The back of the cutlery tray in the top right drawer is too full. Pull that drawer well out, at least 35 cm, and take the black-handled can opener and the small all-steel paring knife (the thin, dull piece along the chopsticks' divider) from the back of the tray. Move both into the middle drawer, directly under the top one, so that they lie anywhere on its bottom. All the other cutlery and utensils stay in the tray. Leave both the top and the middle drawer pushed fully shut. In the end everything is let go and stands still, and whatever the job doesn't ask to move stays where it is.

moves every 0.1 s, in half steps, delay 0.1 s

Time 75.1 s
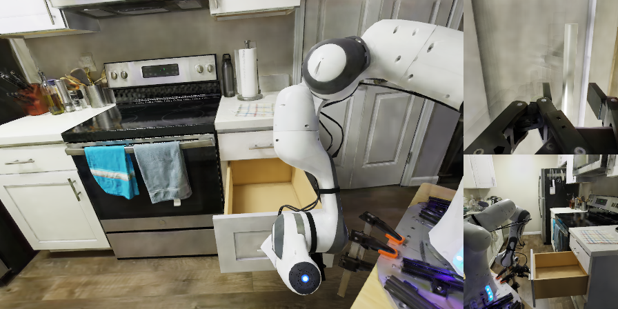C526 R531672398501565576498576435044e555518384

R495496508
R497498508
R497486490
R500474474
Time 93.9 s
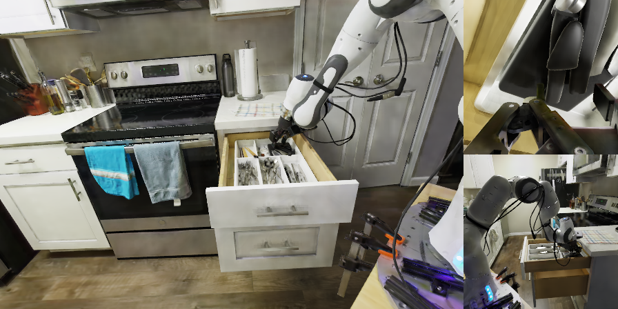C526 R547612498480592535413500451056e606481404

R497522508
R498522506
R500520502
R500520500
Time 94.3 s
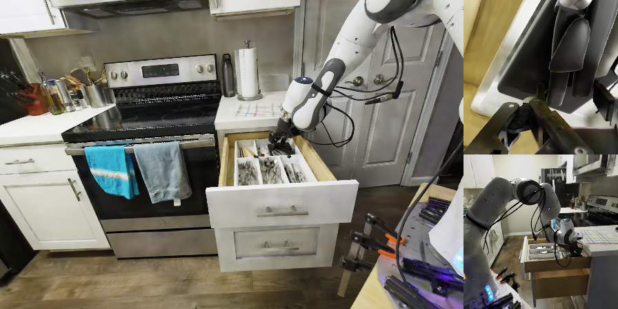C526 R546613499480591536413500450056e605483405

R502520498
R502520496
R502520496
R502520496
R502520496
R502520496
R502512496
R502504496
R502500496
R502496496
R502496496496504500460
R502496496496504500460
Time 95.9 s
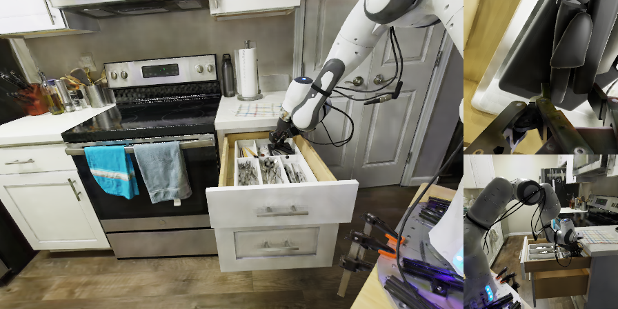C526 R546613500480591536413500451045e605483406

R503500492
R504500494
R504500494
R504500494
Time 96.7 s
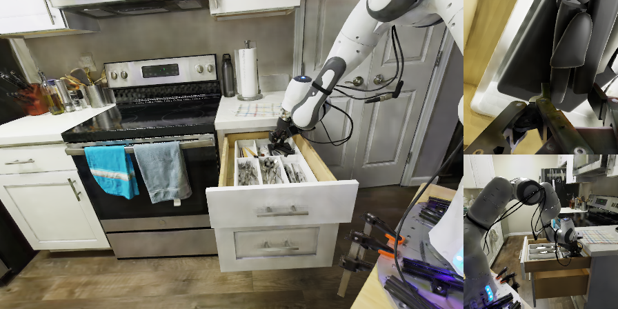C526 R545611499480592534412499452045e606480404

R512372425502510500490
R519356404502514498490
R532340417502518498490
R541330435502522498490
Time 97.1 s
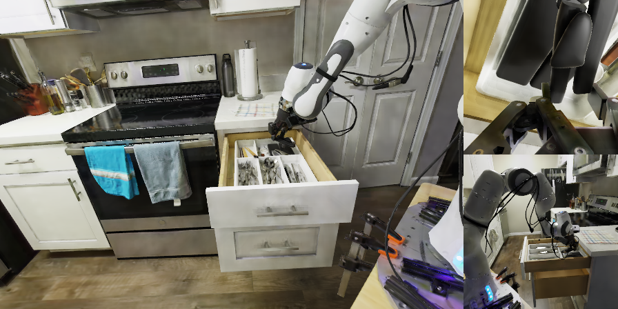C526 R545598491482592535410499456045e607471396

R552330468502524500490
R558334496502524500490
R566366529502524502490
R568396553502522502490
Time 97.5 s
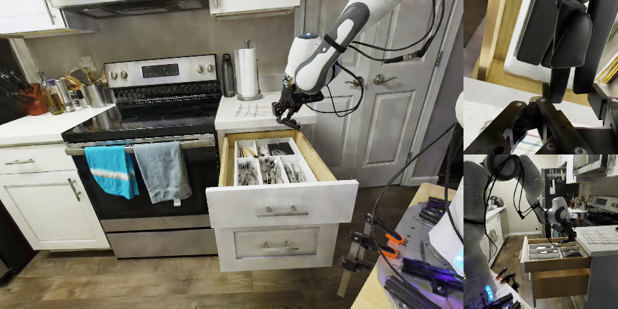C526 R552573488489592537405501470045e611458380

R575438591502520502490
R580468624502520502490
R584488654502522504490
R583502676502524504490
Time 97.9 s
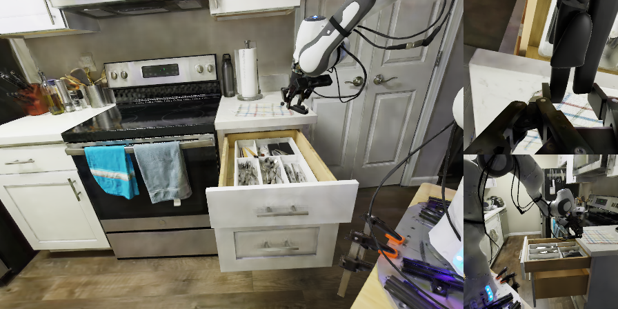C526 R564566497494592538402502481045e614456378

R578508681502524506490
R572510681504524506490e492584609
R554522658504520506490e487584599
R538532638504516504490
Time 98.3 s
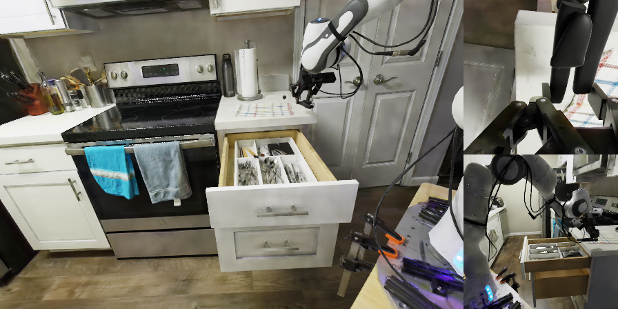C526 R581567521500592539400501497045e615465391

R514548603502508502490
R496556579
R486550555
R483540543
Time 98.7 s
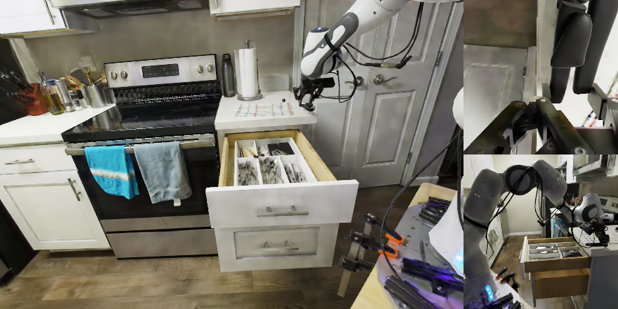C526 R585576530502593537400501501045e615473400

R485518535506500504490
R486500533508500503490
R488500527506500502490
R488500525506500502490
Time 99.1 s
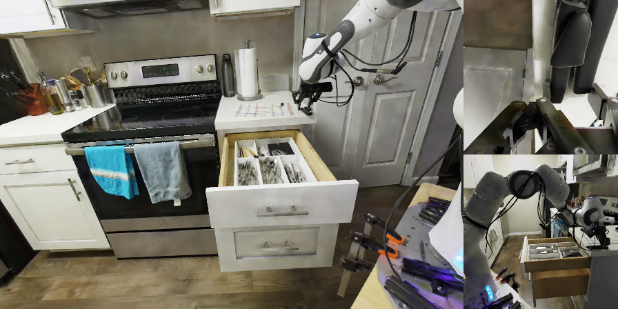C526 R584579532501593537400501501045e614476402

R488500525506500502490
R490498523506498502490
R490498521506498502490
R491498517
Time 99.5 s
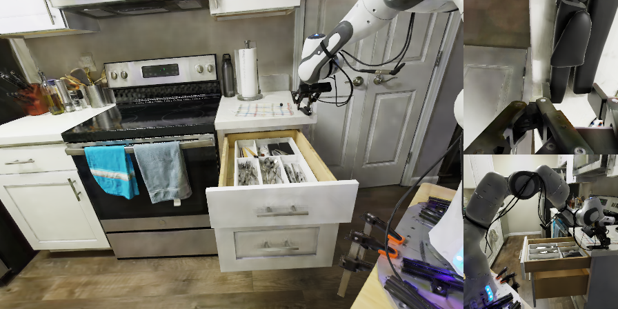C526 R584579533502592539400501502045e613476403

R495498510
R498498504
hold
hold
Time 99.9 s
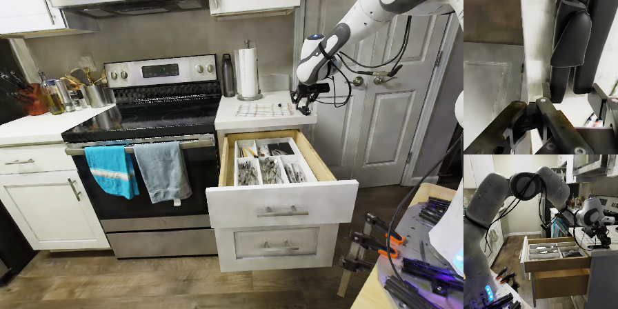C526 R583579535501592540400500502045e612478404

hold
hold
hold
hold
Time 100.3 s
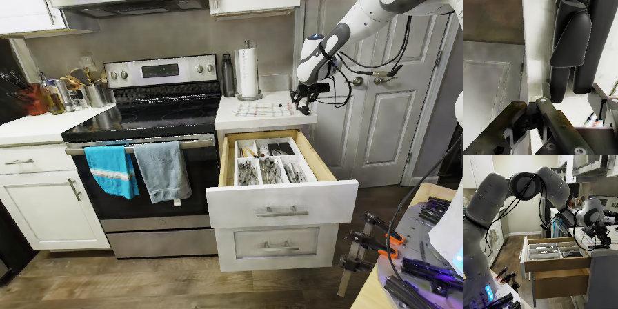C526 R583579535501592540400501501045e612478404

hold
hold
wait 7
R502500498500500502514
R502500498500500502511
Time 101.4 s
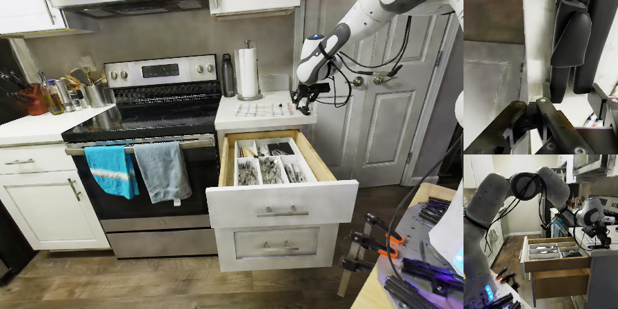C526 R583579535501592540400501501045e613478404

R502500496500500500511
R500500494498500500505
R498502494
R498502494
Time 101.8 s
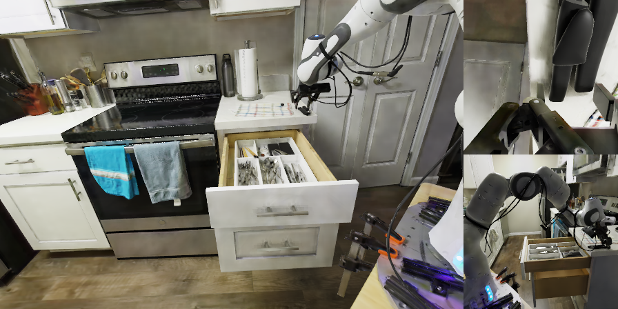C526 R583578535501591541400500501056e613478404

R498502494
R500502494
R502500496
R502500496
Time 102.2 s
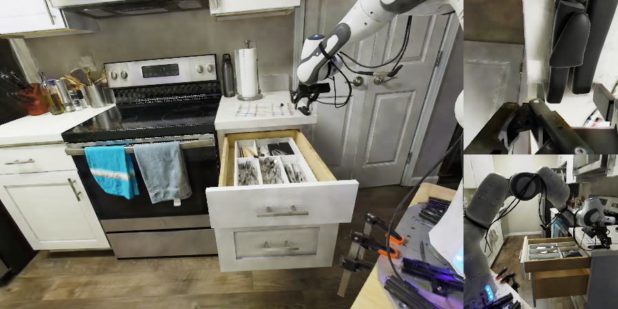C526 R583579535500591540400500501056e613477404

hold
R502480496
R500462496
R497432490
R493412486
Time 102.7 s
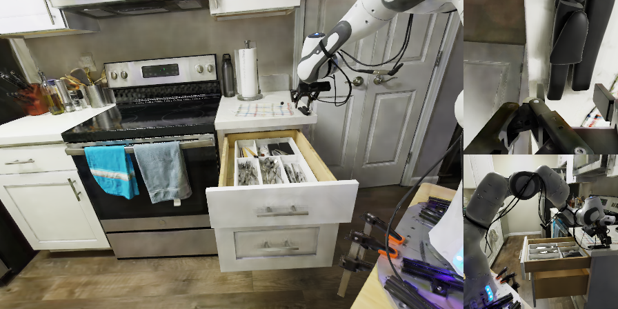C526 R583576535500592540400500501056e613476402

R478420470502500504462
R464438455503500508462
R438470426503502512465
R419492406503502516475
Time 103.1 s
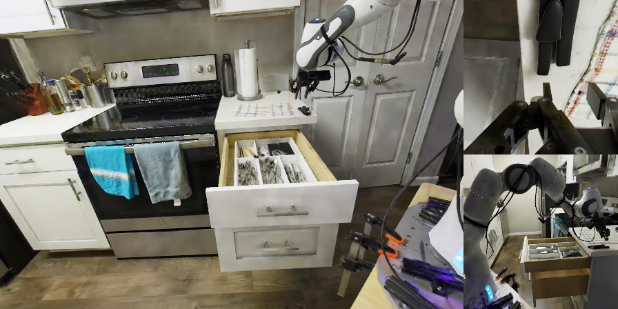C526 R579564531498591541400498500038e613470397

R397502387506504522484
R386504376506506524494
R380502369506506526500
R380498367508508525500
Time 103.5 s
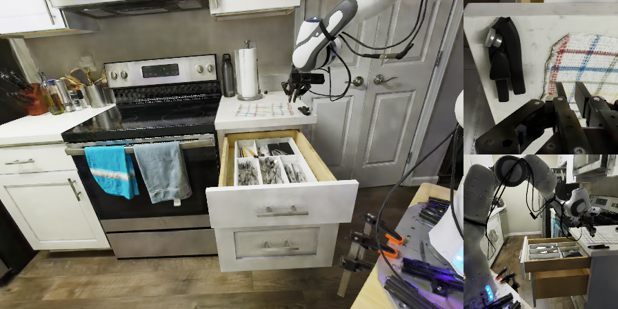C526 R563565516489591541401489499017e612463389

R386502374508508525500
R393508384508508525500
R405530413506508522500
R415550440505508518500
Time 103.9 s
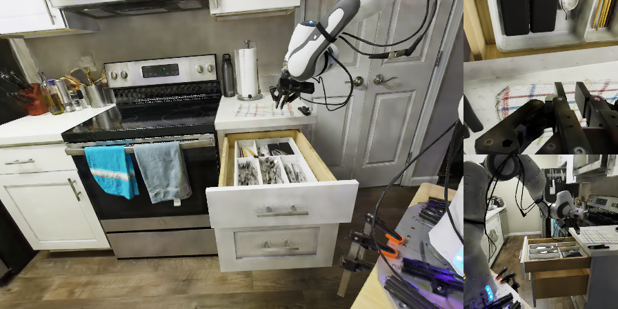C526 R543567495478588543403476499018e608459381

R424584482505508512500
R431614513505506510500
R433638537505506508500
R432650555504504506500e406608589
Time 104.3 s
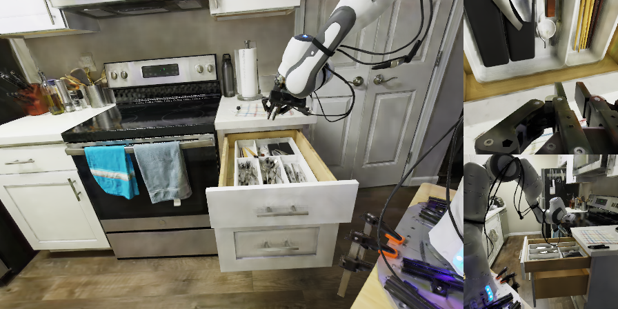C526 R536577489476587543404473501018e603461382

R435634563506504504500
R435616563506502504500
R442582556506502504500
R452556550506504506500
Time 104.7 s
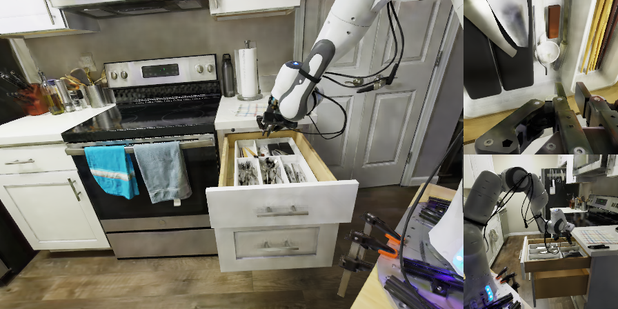C526 R530596492476587543404473501018e593472391

R465530543508504505500
R473514536508504503500
R476508530506504504500
R476504526506504504500
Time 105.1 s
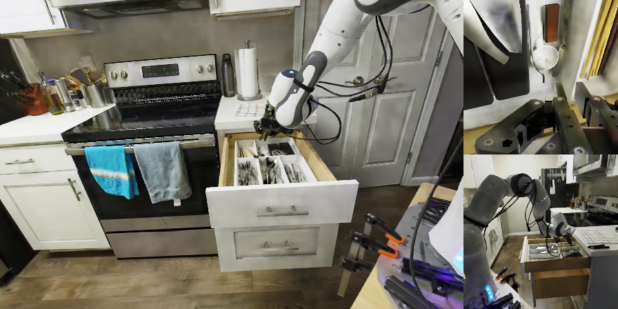C526 R527601495476587543404473501018e590477395

R478504524504504504500
R480506522504504504500
R481508517
R487508513
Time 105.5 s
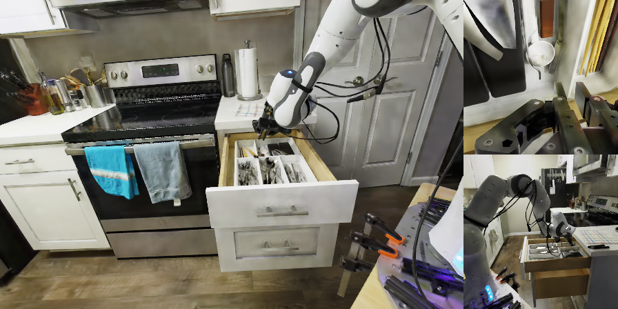C526 R526601496475586545404472502018e589478395

R493506509
R498502504
hold
R504496500
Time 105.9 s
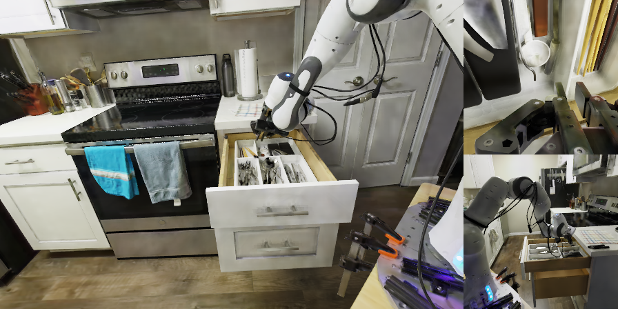C526 R524602498475585546404471502018e587480396

R504496498
R502496496
R502496496
R502496496
R502496496
R502496496
R502496496
R504496496
R504498496
R504498496
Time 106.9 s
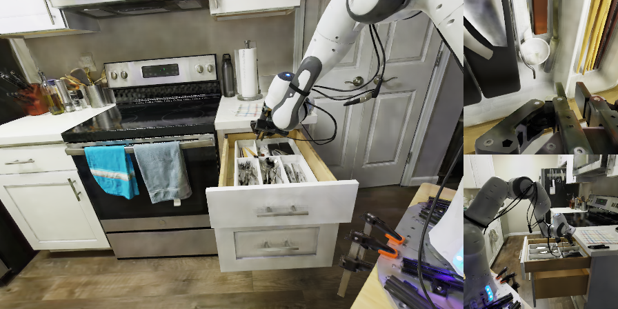C526 R524602498475585546404471502018e588480396

R504500494
R504502494
R504502494
R504502496
R504500498
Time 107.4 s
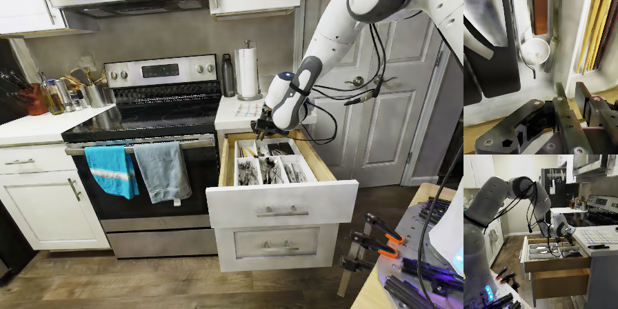C526 R524602498475585546404471502018e588480396

hold
hold
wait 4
R499518508
R501536516502502500500
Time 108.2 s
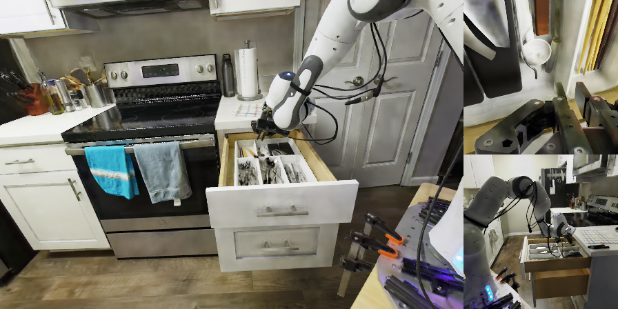C526 R525602498475585546404471502018e588480396

R500554526
R499568534506502500500
R491566543506502500500
R482558548508502501500
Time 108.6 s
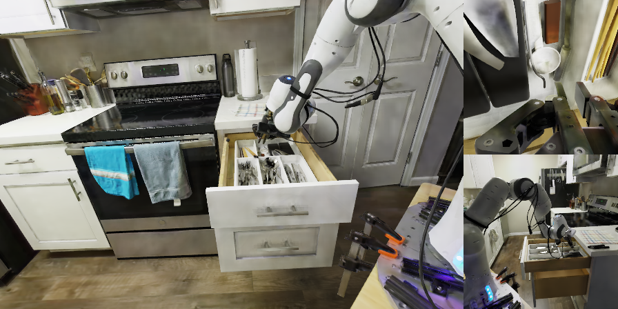C526 R527607498476586545404472503018e587482397

R477550546508500501500
R475542544508500501500
R477538542508500501500
R481536542508500501500
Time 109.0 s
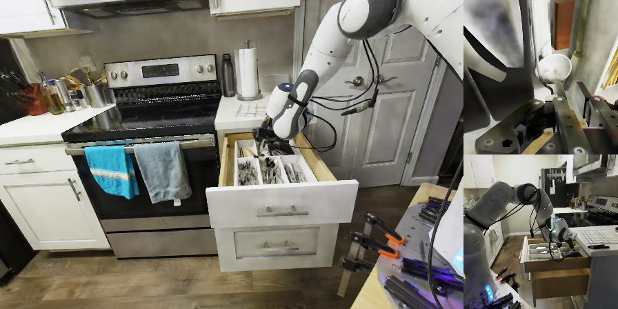C526 R526613501477586545404472504018e586488400

R483534537506500502500
R484534533506500502500
R484528529506500502500
R488524525506500502500
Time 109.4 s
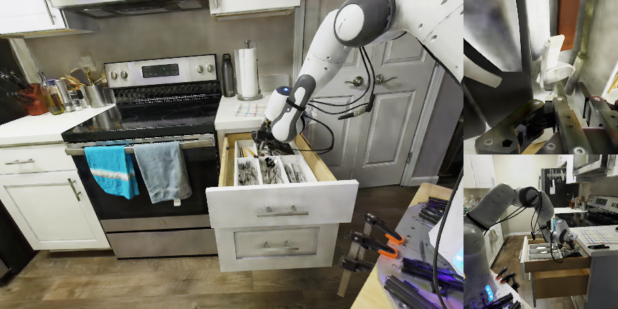C526 R525616503477586546404472504018e585491402

R490522521
R491522519
R491522519
R491522519
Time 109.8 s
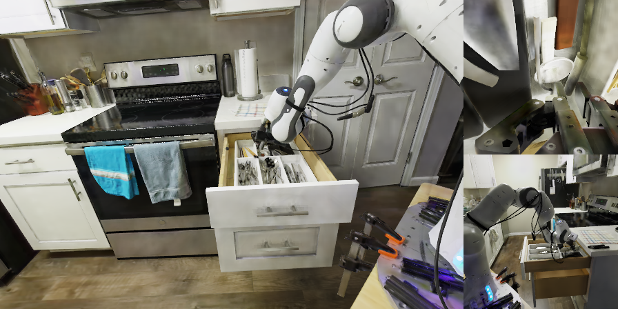C526 R525616504476586546404472503018e584492402

R491522515
R491520509
R490512507
R492512503
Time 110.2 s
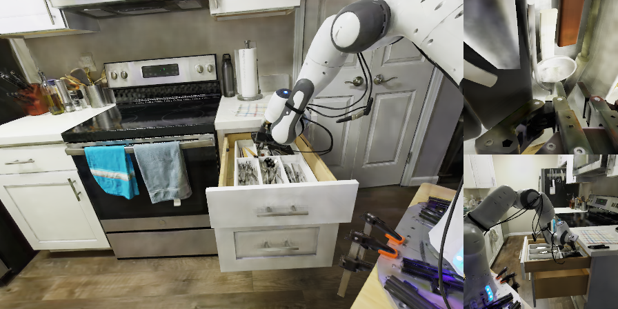C526 R525617506476585548404471503018e584494403

R492512501
R492512501
R492506501
R492500501
R492500501500500500482
R492502501500500500482
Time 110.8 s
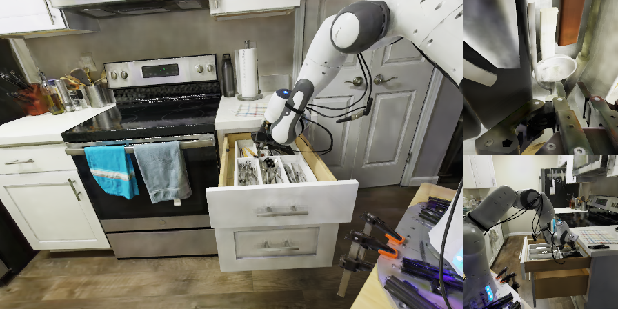C526 R525617506476585548404471503017e584494403

R492500501500500500484
R496500498500500500486
R496500498500500500486
R496500498500500500486
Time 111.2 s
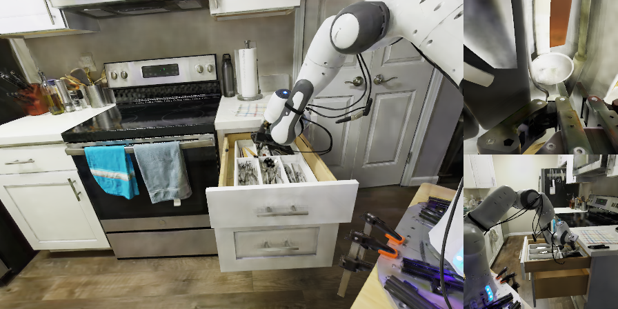C526 R525617506476584548404471503014e583495403

R496500498
R496500498
R496500498
R496500498
R499488490
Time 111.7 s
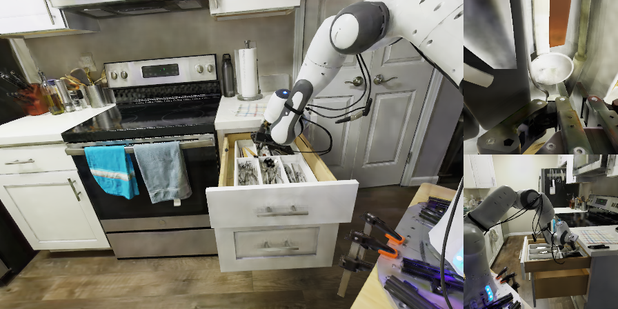C526 R525617506476584548404471503014e583494403

R501476484
R502460474
R505446465
R509424453
R514404443
R517394437
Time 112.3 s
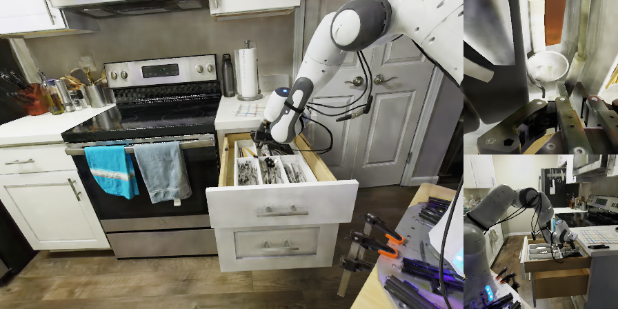C526 R524614504476584548404472502014e583491401

R521394434
R526412440
R532432447
R533456457
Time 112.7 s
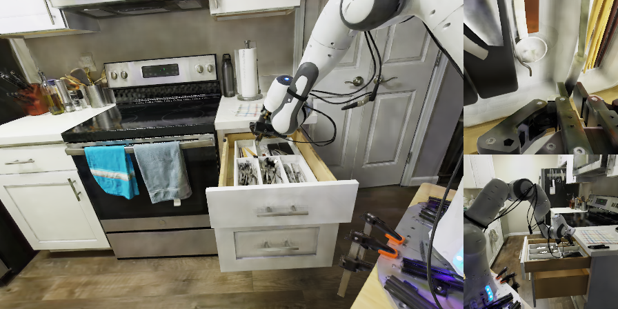C526 R523601499474583549405470501014e584482395

R532472468496502498490
R526482474
R522484478
R521484480
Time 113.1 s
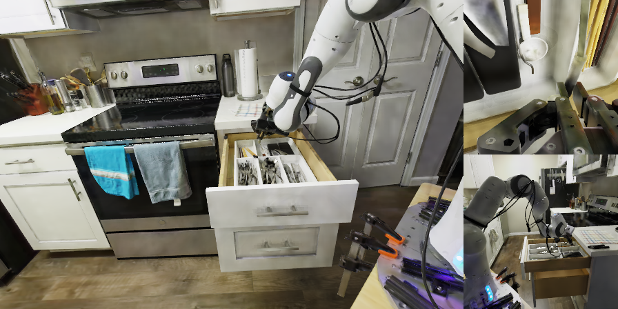C526 R525600497475584549404471501014e586478393

R521482482
R519482485
R515484489
R510490493
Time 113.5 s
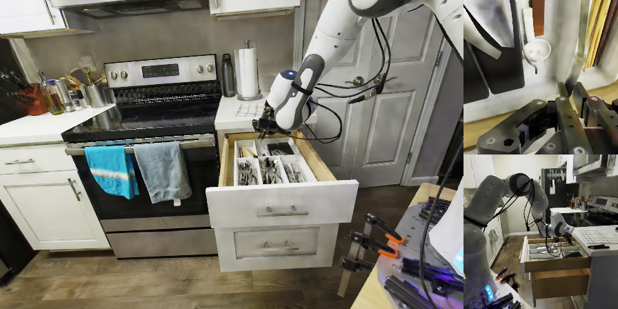C526 R526598495475584548404471502014e587477392

R506498498
hold
R498506502
R496506504
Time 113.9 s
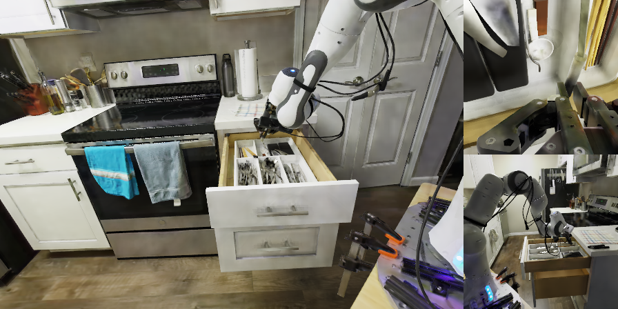C526 R528597494476584548404471503014e587475391

R494504504
R494504504
R494504504
R494504504
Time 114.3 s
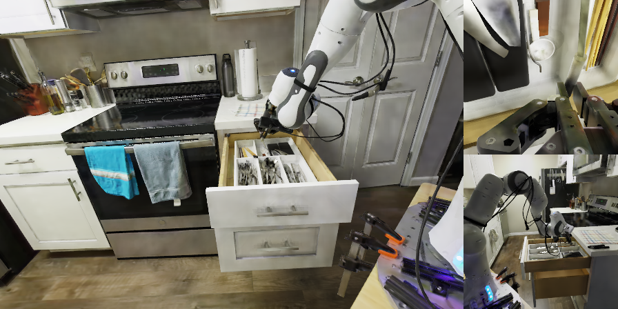C526 R528597494476584548404471502014e588475391

R494504504
R494504506
R496502506
R496502506
R496500506
R496500504
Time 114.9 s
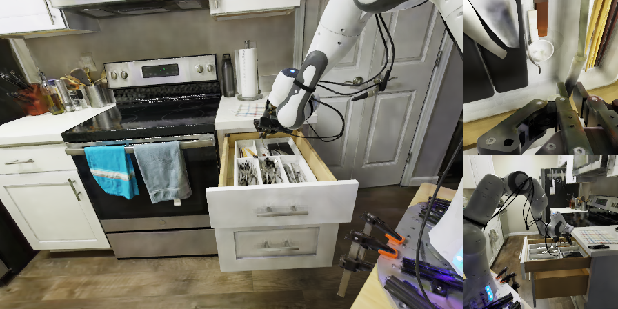C526 R527598494476584548404471502014e587475391

hold
hold
hold
hold
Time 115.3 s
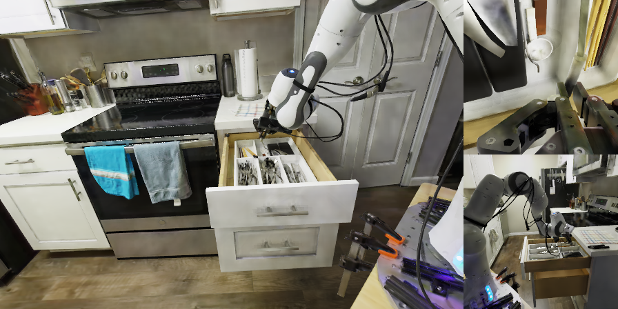C526 R527598495476584548404471502014e587475391

hold
R503486482498500496490
R504470468496500494490
R507440433491500491490
R509410401487498487490
R513398353485498485490
R520396318483498483490
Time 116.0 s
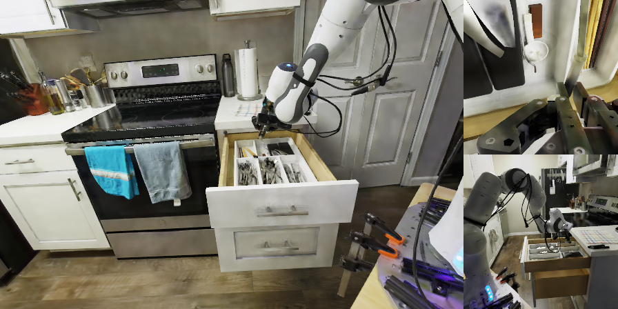C526 R526593490479587545403475502014e589471387

R526422289483498485490
R533448277485498487490
R539472272485500489490
R541488274487500489490
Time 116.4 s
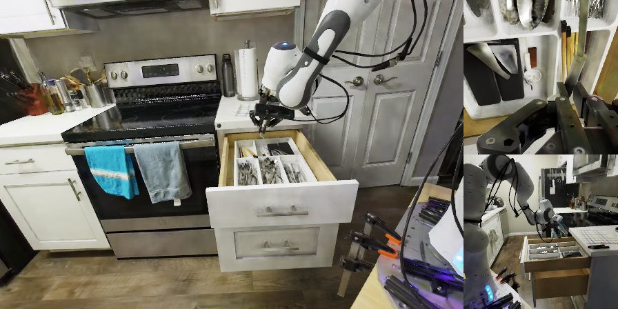C526 R524581461485591538401483502014e596457369

R538492279487500489490
R536490283487500491490
R532488285487500491490
R530488285489500491490
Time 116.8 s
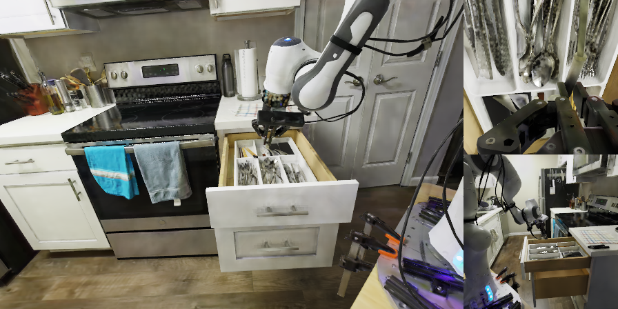C526 R526582435490594533401489502014e602451358

R530488285489498491490
R530488287489498493490
R530490291489498493490
R530490291487500493490
